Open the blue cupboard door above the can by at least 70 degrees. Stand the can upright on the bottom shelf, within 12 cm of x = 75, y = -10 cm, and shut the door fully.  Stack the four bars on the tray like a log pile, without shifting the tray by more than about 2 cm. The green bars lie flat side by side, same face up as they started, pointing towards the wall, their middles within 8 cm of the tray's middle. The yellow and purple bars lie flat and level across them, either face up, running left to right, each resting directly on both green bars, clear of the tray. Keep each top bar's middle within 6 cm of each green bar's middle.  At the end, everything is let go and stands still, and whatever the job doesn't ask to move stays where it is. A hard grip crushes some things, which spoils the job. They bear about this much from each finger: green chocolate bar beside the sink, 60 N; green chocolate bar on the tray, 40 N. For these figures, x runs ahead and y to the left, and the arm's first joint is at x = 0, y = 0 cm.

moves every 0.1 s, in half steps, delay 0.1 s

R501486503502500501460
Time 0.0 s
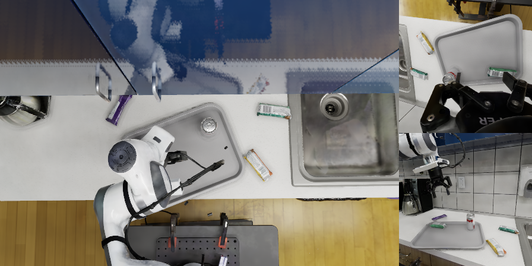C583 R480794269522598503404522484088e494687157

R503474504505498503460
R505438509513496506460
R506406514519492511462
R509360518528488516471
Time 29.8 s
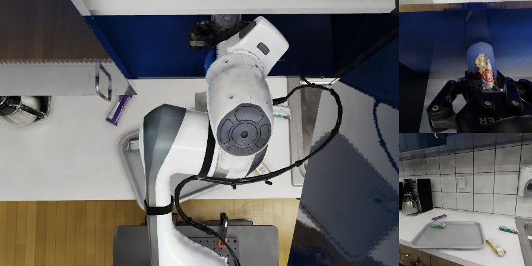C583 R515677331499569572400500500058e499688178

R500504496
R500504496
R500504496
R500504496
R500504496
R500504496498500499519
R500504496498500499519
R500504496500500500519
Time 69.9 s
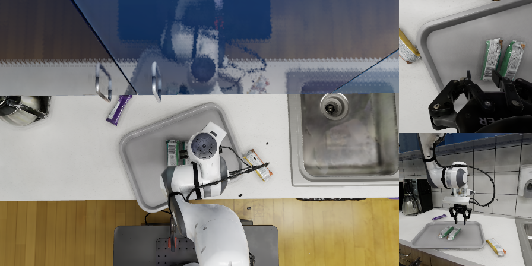C583 R508834276499600502401499483050e513692187

R671506461496436498500
R666506466496434498500e549508486
R660506474496442500500e559514489
R654504482496448503500
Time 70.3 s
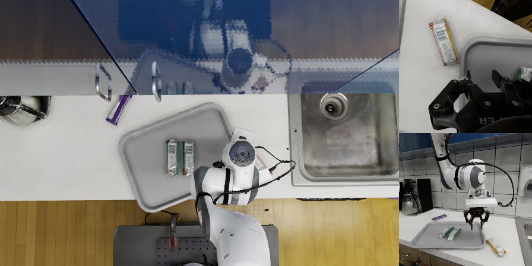C583 R534835271501600501411502454050e518692184

R623514489496464503500
R597524492497476505500
R555542498497486505500
R524554501497490505500
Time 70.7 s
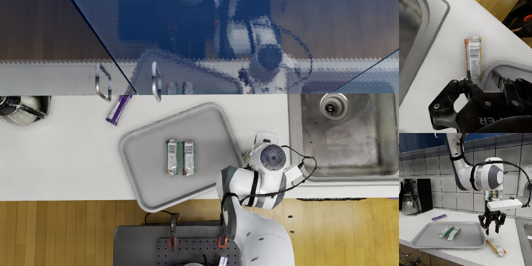C583 R554835268502600501420503441050e525694183

R506546505497492505500
R497532510
R497516512
R501508512
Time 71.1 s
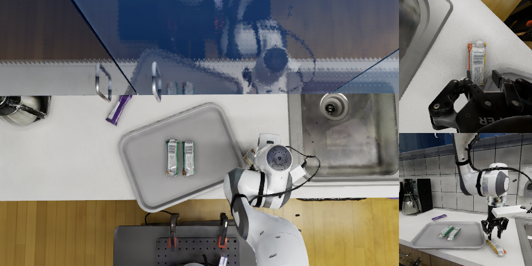C583 R556841267500600500422500438050e533697184

R503506508
R502504505
R501504503
hold
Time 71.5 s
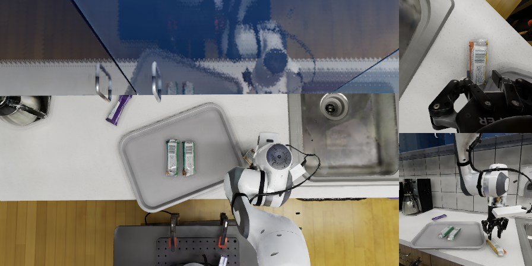C583 R556841268500600500422500437050e533697184

hold
hold
hold
hold
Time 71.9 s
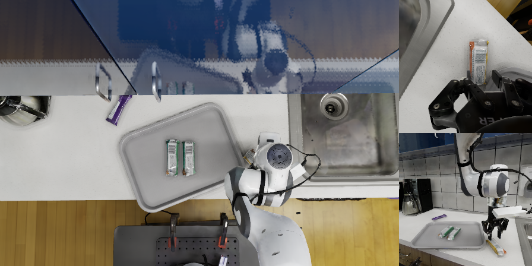C583 R556842268500600500422500437050e534698184

hold
R504512493500498500515
R508522488500496500515
R510534485500496500512
R510540485
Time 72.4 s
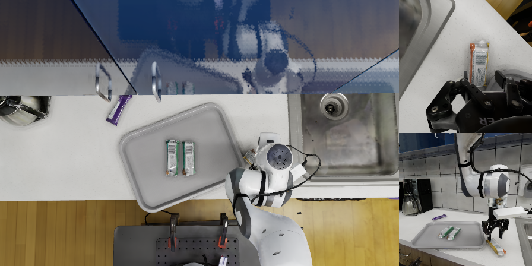C583 R557843267500600499423500437063e535698185

R504542487
R502540492
R497536496
R497532501
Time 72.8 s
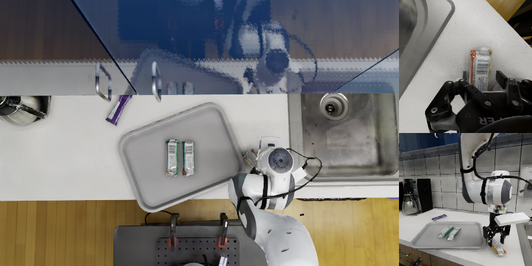C583 R558849265500600499423500436065e539701186

R498522504
R499512506
R499504506
R500500504
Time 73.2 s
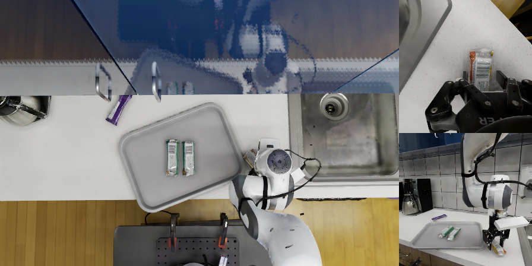C583 R558852265500600499423499436065e541703187

R500498504
hold
hold
hold
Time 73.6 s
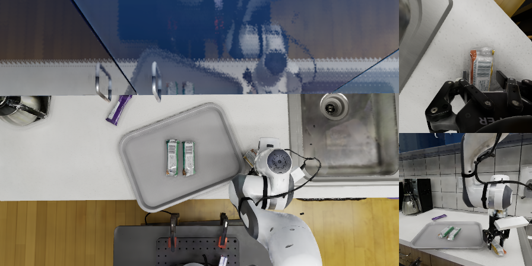C583 R558852265500600500423500436065e541703187

hold
hold
R501500498500498500460
R501500498500498500460
R501500498500498500460
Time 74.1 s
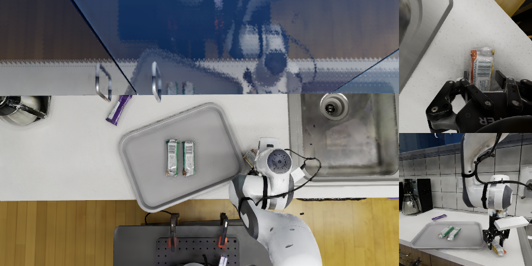C583 R558852266500600500423500436057e541703187

R501500498500500500460
R501500498500500500460
R499500497500500500465
R499500497500500500466
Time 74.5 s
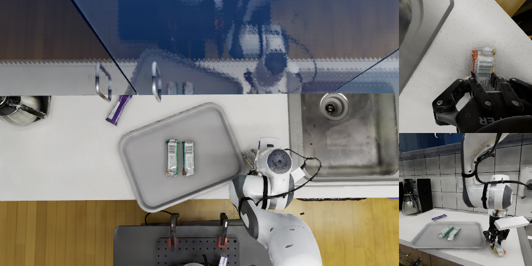C583 R558852266500600500423500436034e541703187

R499500497500500500466
R499500497500500500466
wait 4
R499478497
R499456497
R492412498500496500490
R487372494498494499490
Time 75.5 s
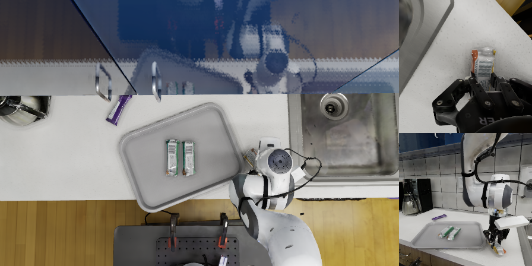C583 R558850267499600501423500436034e540702186

R446384487495474496490
R409410477495458493490
R362450472493440492490
R337474469492430494490
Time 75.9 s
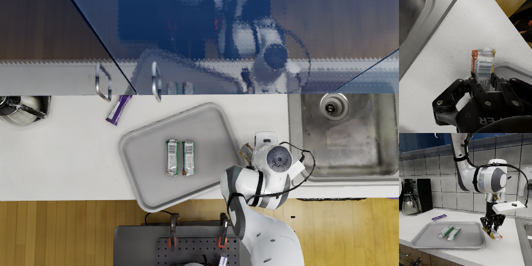C583 R549836270497600504432501427034e527694182

R332486471493424492490
R336488475495422491490
R345490480497422487490
R350490484499422484490e330494483
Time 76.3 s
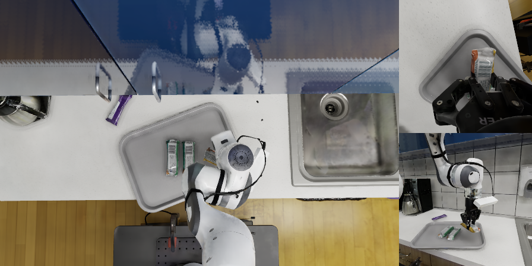C583 R520833269493600502463499407034e507690182

R353488490499434484490e368500473
R352486497501446489490
R385504497500466496490
R419522498498480499490
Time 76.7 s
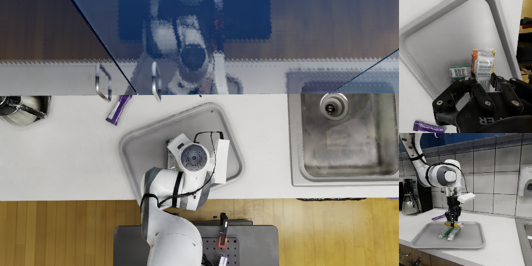C583 R496832268500600501495501400034e489689181

R455538500497492501490
R474542503499500506490e675514557
R481554506500502509490e698526573
R488556507500502509490e702530574
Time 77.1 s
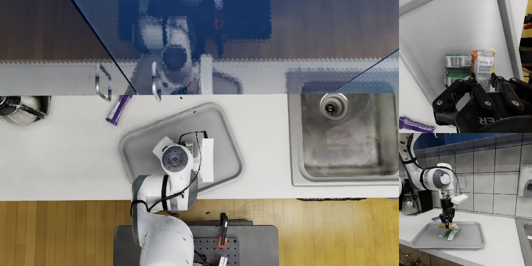C583 R490837266503600500502500400034e488690183

R485556508501502507490e706534574
R485546508501500507490e704532565
R485538508e700530556
R487530509e695528547
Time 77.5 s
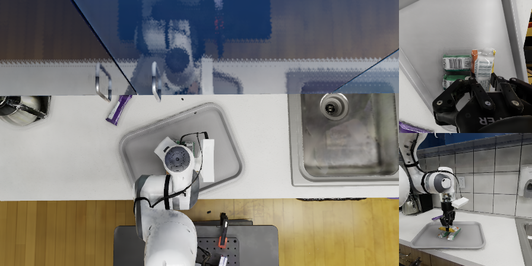C583 R490841266502600500502500400034e490691188

R488522507e690526540
R489514508e684524530
R493506510e678520523
R493500510e675518517
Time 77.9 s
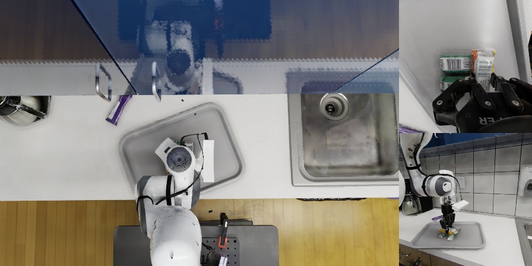C583 R489845266500600499502499400034e493692191

R492498512e674518514
R493496510e674518514
R496496509e672518513
R496498507e672518513
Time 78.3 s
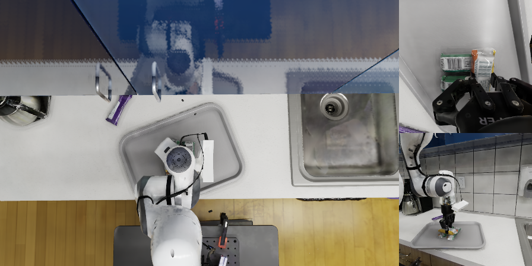C583 R489845266500600500501500400034e493692192

R493498505e670518512
R490500502e670518512
R488500501e670518512
R489502499e670518512
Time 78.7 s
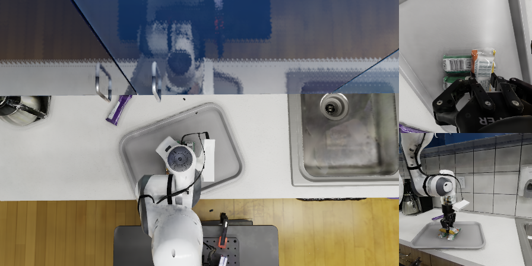C583 R490844267500600500500500400034e493692192

R492502498e670518512
R493502496e670518512
R493502496e670518512
R495500497e670518512
R494500499e671516510
R496498500e671516510
Re671516510
Re671516510
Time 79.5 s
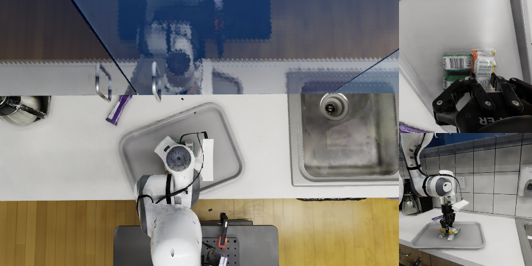C583 R489844268500600500501500400034e493692192

Re671516510
Re673516511
Re673516511
Re673516511
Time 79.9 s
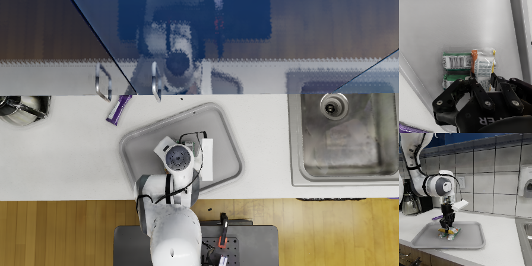C583 R488844267500600500501500400034e493692192

Re673516511
Re673516511
Re673516511
R504500500e673516511
R504500500e673516511
R504500500e673516511
R505500498500502500523
R507500499500502500523
R507500499500502500523
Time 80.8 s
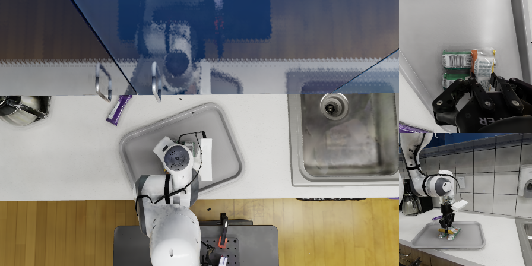C583 R488844267500600500502500400034e493692192

R507500499500502500522
R507500499500502500514
R507500499500502500505
R507500499
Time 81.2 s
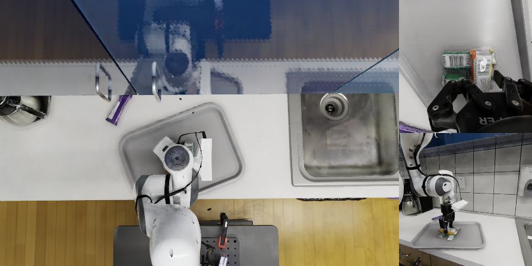C583 R488844267500600500502500400056e493692192

R507500499
R507500499
R507500499
R504500500
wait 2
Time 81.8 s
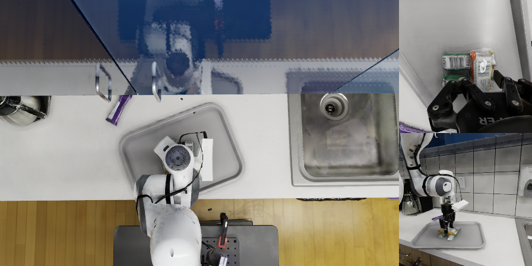C583 R488844267500600500501500400056e493692192

R501482498
R501464498
R489432508500494500500
R479404516502488501500
R440418551502466501500
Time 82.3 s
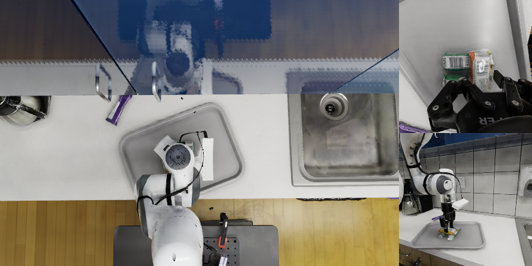C583 R489841268500600499502499400056e494691190

R406444579504444502500
R374476603502424501500
R357504619500412500500e392544583
R349522631496408498500e368562600
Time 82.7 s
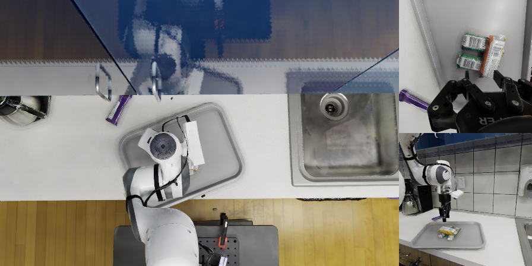C583 R477830277499600501527501404056e492691187

R348530642497404496500e357578606
R346530654500402496500
R350530656500404496500
R356530652500416496500e376612595
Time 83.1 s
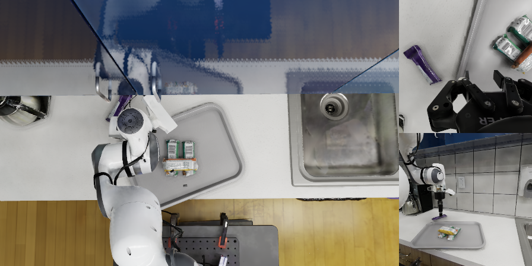C583 R455831293499600500566501425056e477698198

R354528649498426499500e383622589
R367530631498446499500
R381534615501462498500
R419552583501476498500
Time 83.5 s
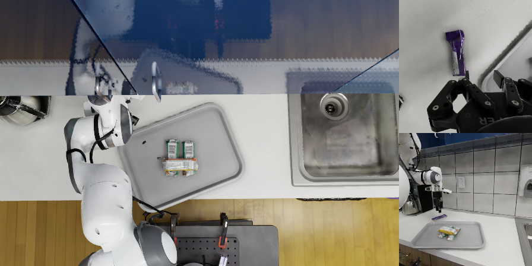C583 R436834311500600500587500450056e463711209

R450564556500486500500e437588538
R471552532499490502500e454564522
R482534523499492502500
R483512516501494503500
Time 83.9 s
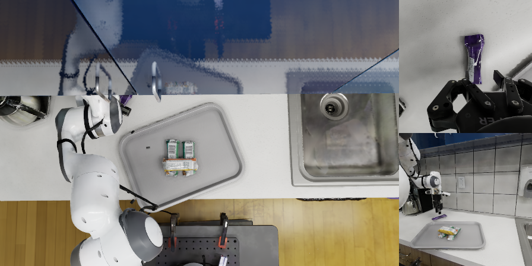C583 R430841318501600500590499455056e456721215

R480500513501494503500
R482496509500496504500
R483496507
R488500507
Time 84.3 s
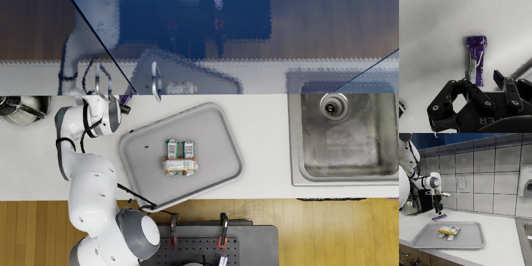C583 R429842319501600500590499456056e455723215

R493504505
R496506503
R499506502
hold
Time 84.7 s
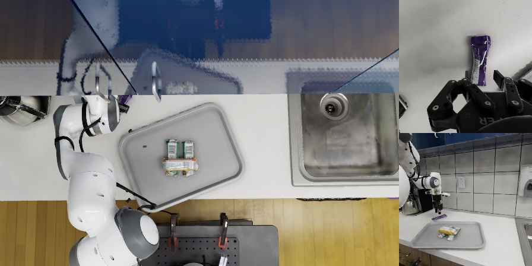C583 R428842320500600500591500458056e454724215

hold
hold
R501496498
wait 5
R506508501
R511520505
R512532508
R514542512
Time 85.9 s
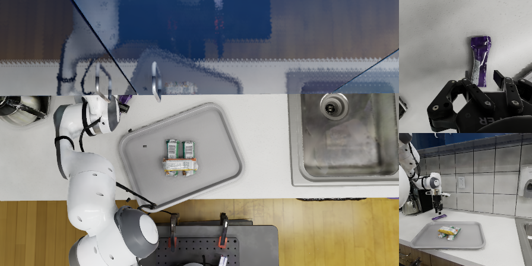C583 R428843320500600500590500457056e454725216

R511546514e485534513
R507546517e482536514
R504542520
R500540518
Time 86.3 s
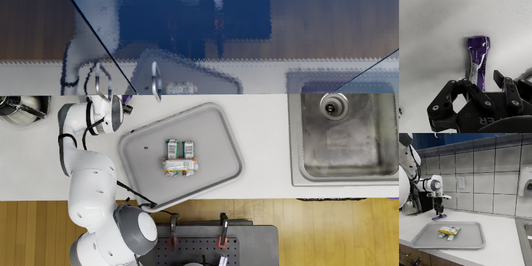C583 R430848320499600498590500457056e453727217

R498530517505498498500
R498520517505498498500
R498512517505498498500
R499508515
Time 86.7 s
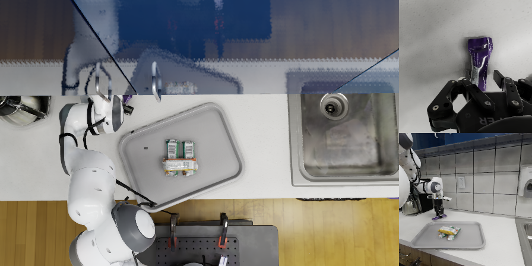C583 R430851320500600498590499457056e452730218

R499506515
R502508514
R501508512
R503508508
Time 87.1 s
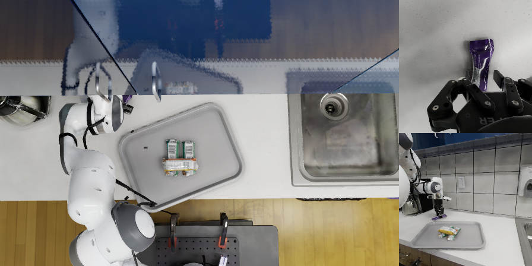C583 R430852321500600499591500458056e451730218

R500504504
hold
hold
hold
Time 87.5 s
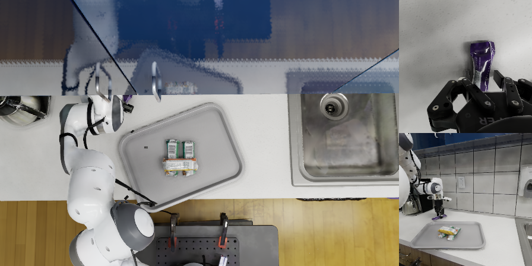C583 R430853322500600500591500458056e451731218

hold
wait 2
R501500498500500500460
R501500498500500500460
R501500498500500500460
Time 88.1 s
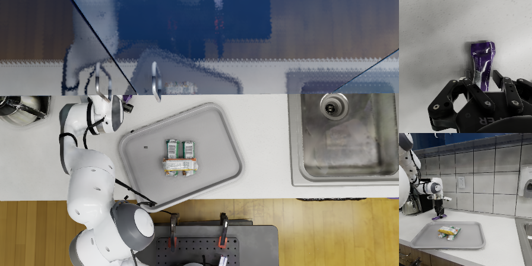C583 R430852322500600500591500458048e451731218

R501500498500500500460
R501500498500500500465
R501500498500500500474
R502502496498500499480
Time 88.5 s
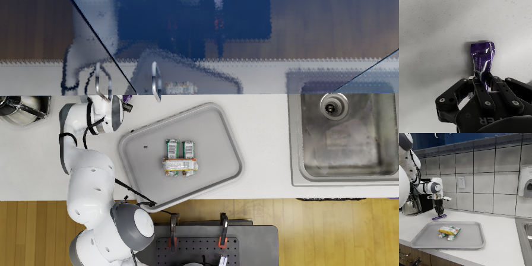C583 R430852322500600500591500458020e451731218

R502502496498500499480
R500502496500500500480
R500502496
R500502496
R502502496
R502502496
R502480496
R502458496
R506416492500504500490
R511374487497506501490
R547380458497530501490
R580402432497552501490
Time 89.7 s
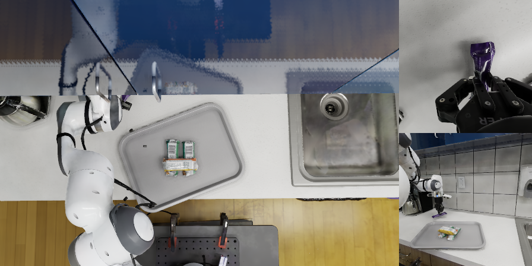C583 R430844323500600502590501457020e452728216

R618438400496576500490
R639464379496590500490
R647476369497598501490
R644480366500600504490
